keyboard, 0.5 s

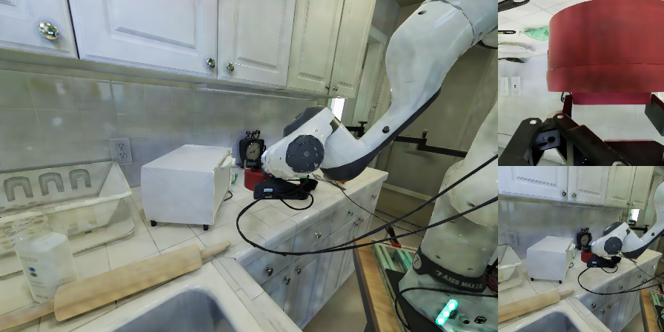R 57 206 651, -13 38 92, -99 -1 -14, 74. Camera 399, 2 31 95, 100 -6 0

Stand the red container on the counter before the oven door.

> a4 f59 w1 e3 x40
